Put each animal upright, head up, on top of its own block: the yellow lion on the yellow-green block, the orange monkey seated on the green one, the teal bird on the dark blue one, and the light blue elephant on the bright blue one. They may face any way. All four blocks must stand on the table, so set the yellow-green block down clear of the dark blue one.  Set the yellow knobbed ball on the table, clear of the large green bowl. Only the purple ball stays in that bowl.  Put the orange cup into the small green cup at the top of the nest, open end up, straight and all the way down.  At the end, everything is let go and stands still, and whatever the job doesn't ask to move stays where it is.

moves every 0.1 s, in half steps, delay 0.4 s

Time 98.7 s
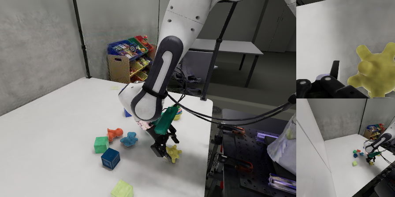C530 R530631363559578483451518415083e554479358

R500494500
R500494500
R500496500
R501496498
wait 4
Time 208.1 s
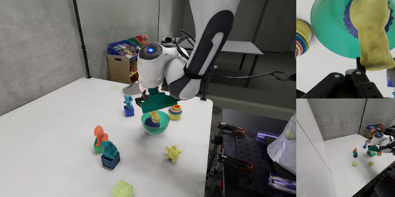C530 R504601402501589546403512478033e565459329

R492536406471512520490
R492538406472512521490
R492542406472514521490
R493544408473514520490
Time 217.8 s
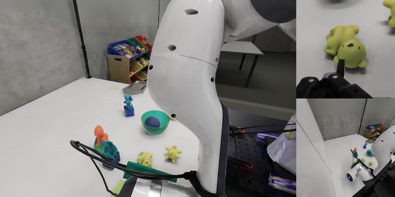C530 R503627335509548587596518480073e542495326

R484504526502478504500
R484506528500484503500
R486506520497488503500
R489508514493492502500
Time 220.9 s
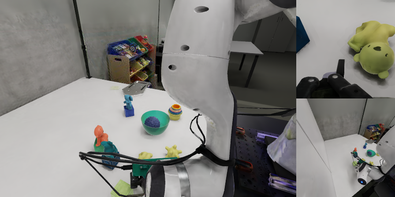C530 R498632343481554582598511516073e545488328

R503518513493498484500
R501522511496498489500
R500526510499498492500
R498528512499498492500
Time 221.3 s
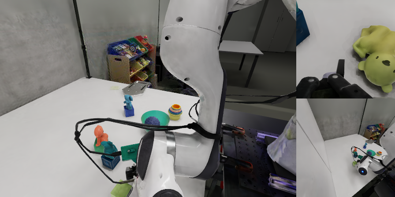C530 R495631347486567573598497521073e548482338

R497532513501498493500
R493530512499498494500
R494530511
R496530507
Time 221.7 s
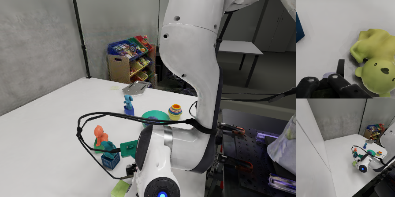C530 R496632350488569572598494521073e548482341

R498530506
R496526502
R494524501
R491520498
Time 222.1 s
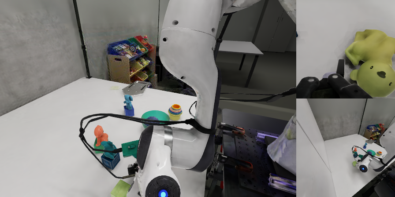C530 R497634352489569572597493522073e547483341

R490518500
R490518500
R490518500
R490516500498500499460
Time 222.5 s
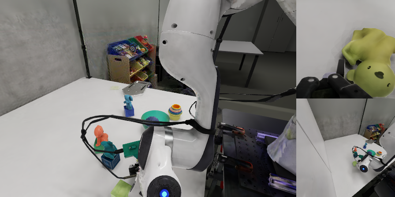C530 R498635353489569572597492522073e547484342

R490514500498500499460
R493508499500500497460
R496504499501500498460
R498500499501500498460
R501498498501500498460
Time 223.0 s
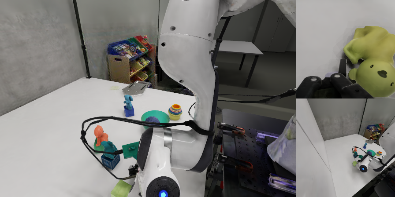C530 R498637353489569572597493522064e546485342

R501496498501500498460
hold
hold
hold
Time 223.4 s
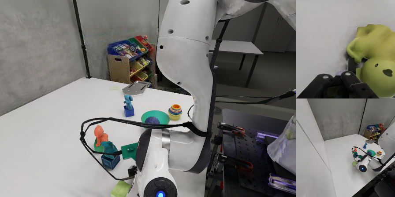C530 R497638353489569571597492522051e546487342

hold
hold
hold
hold
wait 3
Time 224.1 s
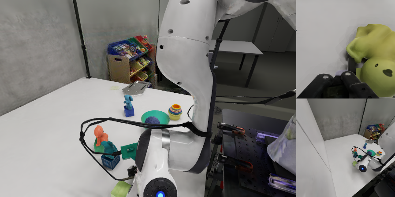C530 R497638353489569572597492522051e546487342

hold
hold
R502474501
R502450501
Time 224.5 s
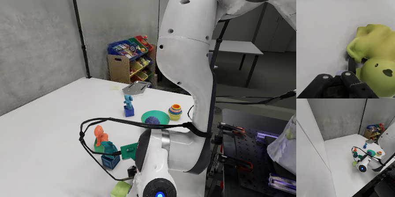C530 R497638352490569572597492522051e546486342

R498420499496500502490
R497394497493498502490
R496394492476498504490
R497406482462496505490
R496428476451496506490
R499444476448498506490
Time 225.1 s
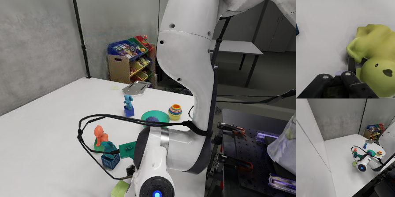C530 R496634351491569571597491521051e548484343

R500454472447498508490
R500460466447498508490
R499462460447496508490
R498462459445496509490
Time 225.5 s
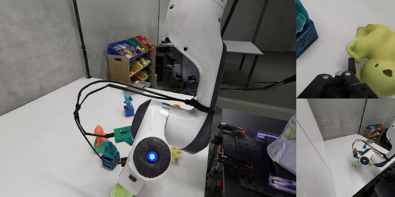C530 R492623348489581558597497522051e555473347

R498460459445496509490
R496460461447498511490
R496460461447498511490
R495462459447498511490
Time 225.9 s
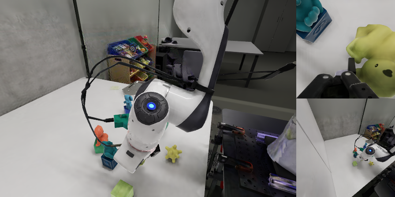C530 R489619343486593534597507522051e562468356

R494464456446496512490
R493470452446496512490
R491476451443496513490e541548601
R488480449442498514490
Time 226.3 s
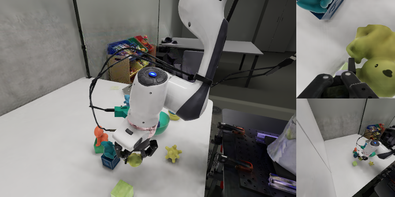C530 R486614337481598508597517519051e567467364

R486482447440498516490
R483482445439498517490
R480484442438498519490
R478486442438498519490
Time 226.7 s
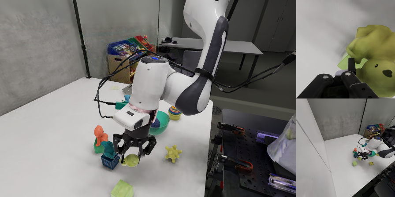C530 R484609333477596483596526514051e573470376

R477498447443500518490
R476506454453500516490
R478512461463500513490
R480512465471500510490
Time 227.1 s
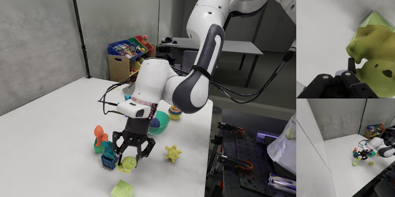C530 R482607328472587459594534507051e581483392

R483510470478498508490
R485510477481498507490
R487510481484498507490
R491510485488498505490
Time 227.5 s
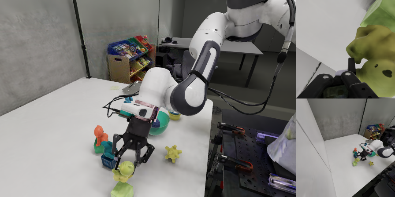C530 R481608323466574441592540498051e588502404

R495506488491498505490
R498500490495498503490
R499498492
R501496493
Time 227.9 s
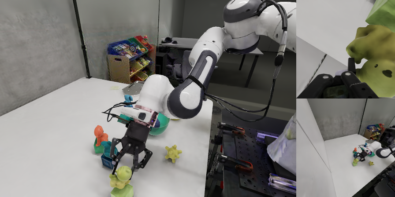C530 R479610320464567435590542494051e590512407

R502498494
R503498497
hold
hold
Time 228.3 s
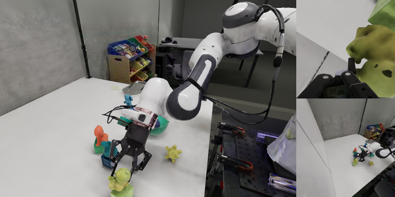C530 R478610319463565433590543493051e591517407

hold
R503510500498500499490
R502518501
R502522501497500497490
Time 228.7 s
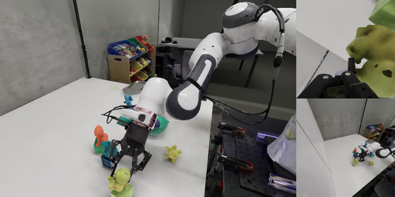C530 R478610319464565433590544494051e591517407

R500526503
R499530504
R499526504
R500526503
R500526503
R500522503
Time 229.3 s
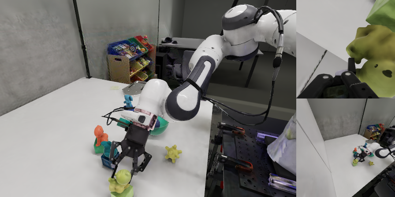C530 R478612319465564432590543494051e591519407

R500518503e488496495
R499516502e488494495
R497512503
R497512503
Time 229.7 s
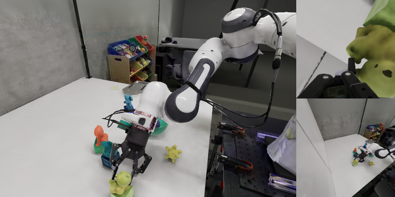C530 R478614319465564431590543493051e591521408

R499512502
R499512502503502500536
R497508503502502501536
R497504503502502501536
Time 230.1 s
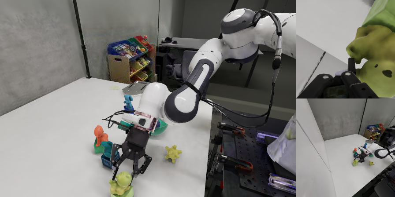C530 R478615319465563431590543493051e591522407

R499502504500502500528
R500500503501500498519
R500498503501500498509e496490499
hold
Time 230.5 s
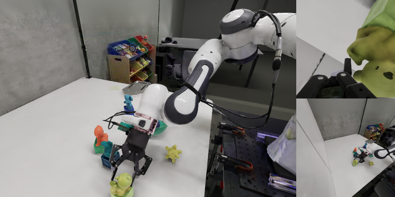C530 R478616319465563431590543493064e590522407

hold
hold
hold
hold
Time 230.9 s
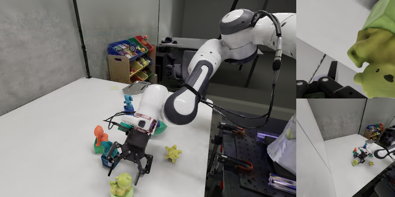C530 R478616319464563431590543492087e590522407

hold
R504500498
R504500498
R504500498
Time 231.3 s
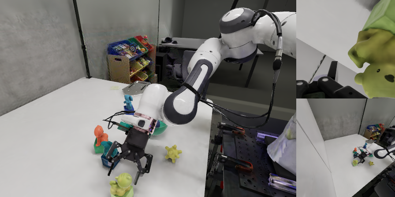C530 R478616320465564432590542493087e590521407

R504500498
R504500498
hold
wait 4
R505478507
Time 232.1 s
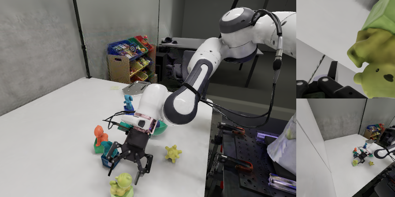C530 R478616319465564432590542493087e590521407

R511460512
R515432520
R521410525
R524394530
R530386533
R529396531
R527410527
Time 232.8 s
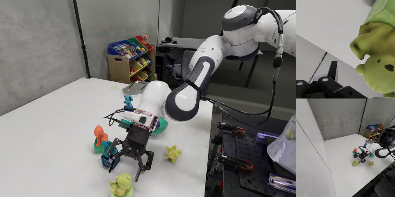C530 R479612321464563432590543492087e592518408

R520434519
R514452514
R508470509
R502482507
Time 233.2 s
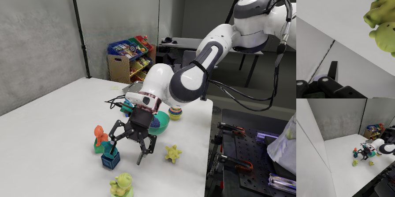C530 R481597325463563431589544492087e601510410

R499488507
R499488507
R498488509
R498488509
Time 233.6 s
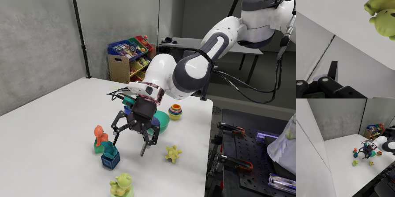C530 R484591326464563432590543493087e605506410

R495488509
R496492507
R496496505
R497500503
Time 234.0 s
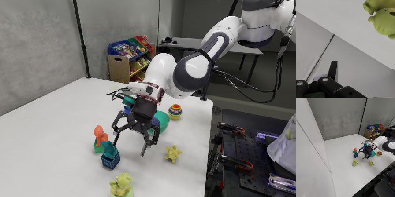C530 R484590326464563431590543493087e605505410

R496502502
R496502502
R496502502
R497502500
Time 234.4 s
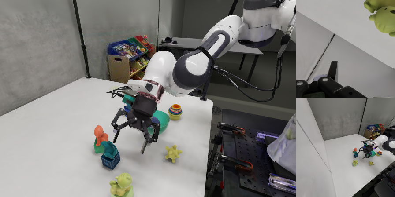C530 R484589327465564431590542493087e606505410

hold
hold
hold
hold
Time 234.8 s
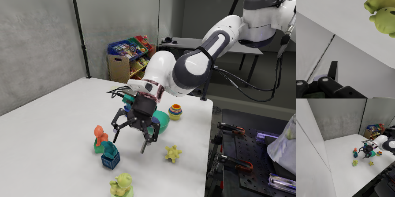C530 R484589328465564432590542492087e606505410

hold
hold
hold
hold
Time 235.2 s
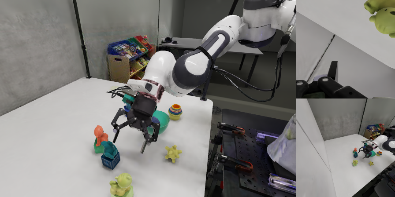C530 R484589328465564432590542492087e606505410

hold
hold
hold
hold
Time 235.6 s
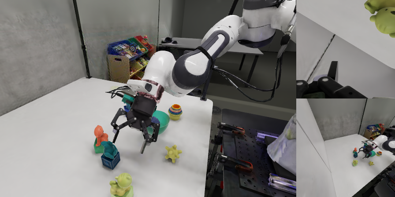C530 R484589327465564432590542493087e606505410

done
